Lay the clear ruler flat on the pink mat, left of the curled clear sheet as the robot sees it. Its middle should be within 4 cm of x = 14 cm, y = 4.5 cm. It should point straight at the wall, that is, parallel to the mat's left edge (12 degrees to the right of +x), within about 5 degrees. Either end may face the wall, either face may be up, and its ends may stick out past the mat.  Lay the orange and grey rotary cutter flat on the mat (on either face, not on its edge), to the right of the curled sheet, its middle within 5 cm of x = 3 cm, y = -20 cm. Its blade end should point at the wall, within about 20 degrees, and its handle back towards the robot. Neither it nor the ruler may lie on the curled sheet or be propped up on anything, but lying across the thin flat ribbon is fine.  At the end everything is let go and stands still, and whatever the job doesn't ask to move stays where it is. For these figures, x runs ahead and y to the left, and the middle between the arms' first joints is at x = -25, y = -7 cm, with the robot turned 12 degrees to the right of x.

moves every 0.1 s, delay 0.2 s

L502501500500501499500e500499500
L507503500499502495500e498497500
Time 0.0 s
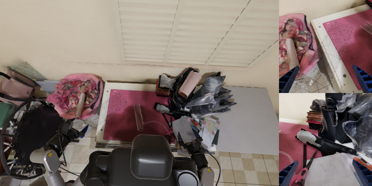C565 R589764295479527594597498522102e574722172 L406738304533558575591500460102e406732202

L513506499497504489500e497495499
L517509497495505484500e495492499
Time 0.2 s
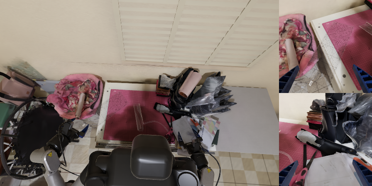C565 R589764295479527594597498522102e574722172 L407738304536557574591497458102e406731202

L520511496494506479500e494490499
L521511495493505475500e493488498
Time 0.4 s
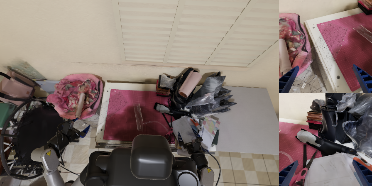C565 R589764295479527594597498522102e574722172 L411740303545555570588486455102e405730202

L518510495492503472500e492486498
L512510494491501470500e492485499
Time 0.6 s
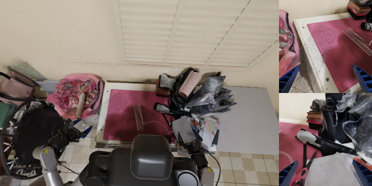C565 R589764295479527594597498522102e574722172 L416741302558549566582468452102e403728202

L504511494489497469500e492484499
L495513496488493469500e492484499
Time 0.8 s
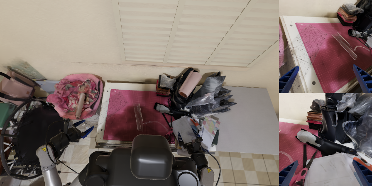C565 R589764295479527594597498522102e574722172 L419743301568539562572448454102e402725201

L485517496487489469500e492483500
L475523495486486471500e492483500
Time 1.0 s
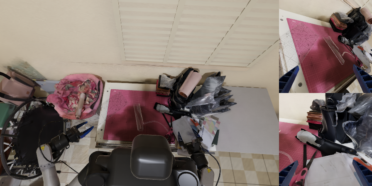C565 R589764295479527594597498522102e574722172 L419745300573528562559429462102e400721201

L465529492485482474500e493483500
L458534489484480478500e494483500
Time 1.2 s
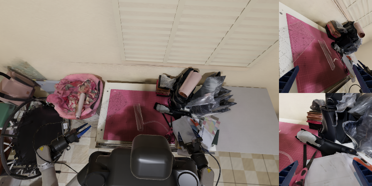C565 R589764295479527594597498522102e574722172 L414748300572518567545414475102e398718201

L453539484483478482500e494484500
L450541479483478487500e495485500
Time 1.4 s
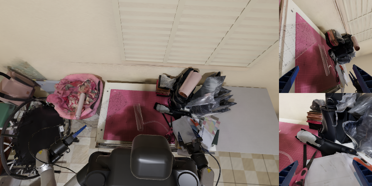C565 R589764295479527594597498522102e574722172 L405754298564514575532406491102e397715202

L449541473484479491500e496486501
L451536470486480494500e496488501
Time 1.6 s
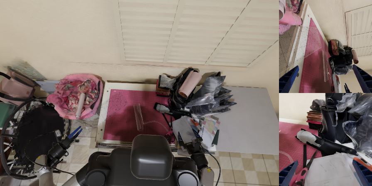C565 R589764295479527594597498522102e574722172 L395763295553518583522403507102e396712202

L457531469487483496500e497489501
L465525472489486498500e497491501
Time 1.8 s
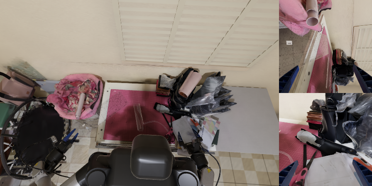C565 R589764295479527594597498522102e574722172 L384770289541524588516403519102e395709202

L473518478492490499500e498494501
L484511485495494500500e499497501
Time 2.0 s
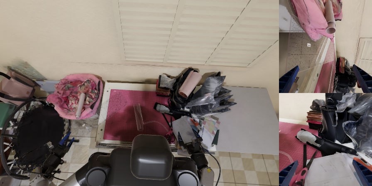C565 R589764295479527594597498522102e574722172 L376775284532530590511405528102e395707202

L494504494e499498500
L499501498
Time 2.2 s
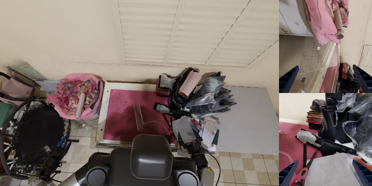C565 R589764295479527594597498522102e574722172 L372777281527534590510406532102e395706202

hold
hold
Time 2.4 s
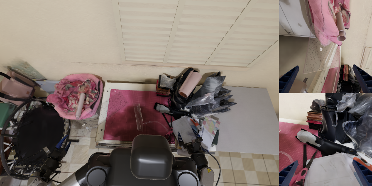C565 R589764295479527594597498522102e574722172 L372778280527534590510406533102e394706202

hold
L500513500504497499460
L500526501509494498460
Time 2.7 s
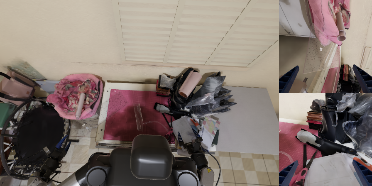C565 R589764295479527594597498522102e574722172 L372778280527534590510406533102e395707202

L502536502512492497460
L503539505514492497475
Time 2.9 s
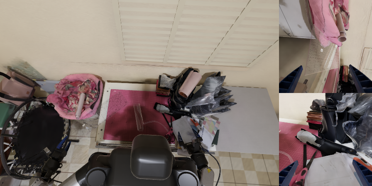C565 R589764295479527594597498522102e574722172 L372783280523529593508404528069e397715203

L511531516513494497488
L519520528512496497500
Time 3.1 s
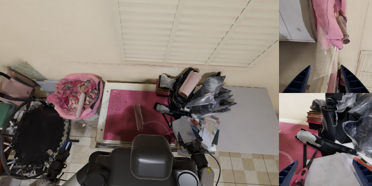C565 R589764295479527594597498522102e574722172 L372790280518519597504402518048e401727206

L520508528511499498500
L519503525508500499500
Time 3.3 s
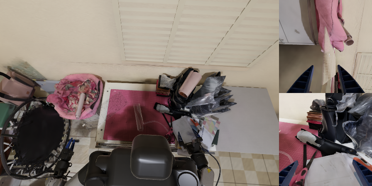C565 R589764295479527594597498522102e574722172 L376795286515510598502400509045e404736210

L514501520505500499500
L512500516504500499500
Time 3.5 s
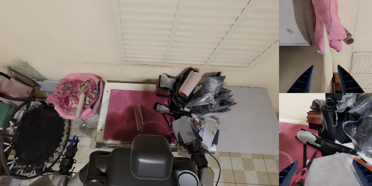C565 R589764295479527594597498522102e574722172 L380796290515504599501400504045e406741213

L506500509
L502500503
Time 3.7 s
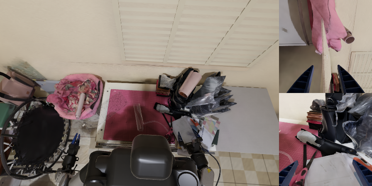C565 R589764295479527594597498522102e574722172 L382796294515501599501400501045e407742214

hold
hold
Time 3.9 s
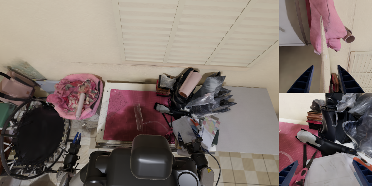C565 R589764295479527594597498522102e574722172 L383796294515500599500400500045e407742214

L501500500500500500460
L501500500500500500460
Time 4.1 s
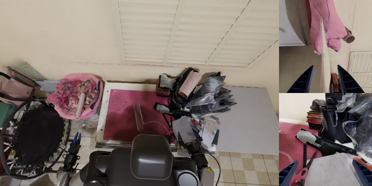C565 R589764295479527594597498522102e574722172 L383796294515500599500400500045e407742214

L500500500500500500470
L500500500500500500489
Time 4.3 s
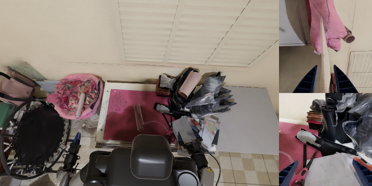C565 R589764295479527594597498522102e574722172 L383796295516500599500400500011e407742214

hold
hold
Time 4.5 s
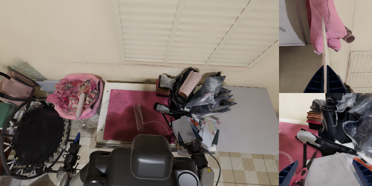C565 R589764295479527594597498522102e574722172 L383796294515500599500400500004e407742214

hold
L505493495500498500497
L510485491500496500497
L519482483500493499497
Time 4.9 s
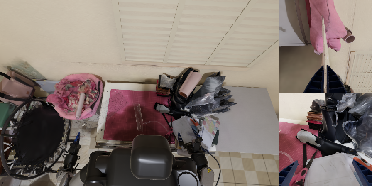C565 R589764295479527594597498522102e574722172 L384795294514500599501400500004e408741211

L525484479500491499497
L530487477500488500497
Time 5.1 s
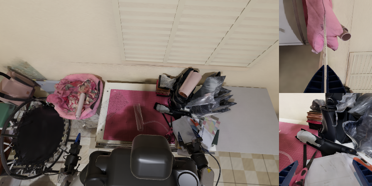C565 R589764295479527594597498522102e574722172 L387792291510501600501400501003e411737202

L531490478501487500497
L529493482501487499497
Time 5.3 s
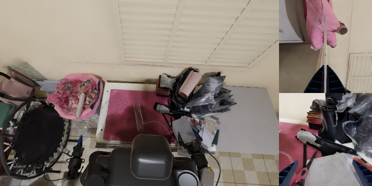C565 R589764295479527594597498522102e574722172 L393790287501502600502400502003e418734193

L527495486500488499497
L523496490500490500497
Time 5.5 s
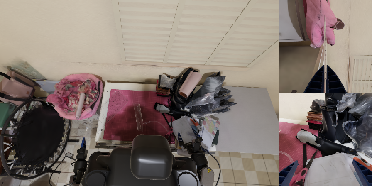C565 R589764295479527594597498522102e574722172 L399789282492502600502400502003e427732186

L519497493500492500497
L510497497500496500497
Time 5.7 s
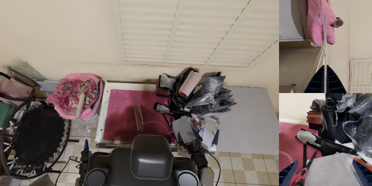C565 R589764295479527594597498522102e574722172 L404789280484503599502400503003e435731182

L503498499
hold
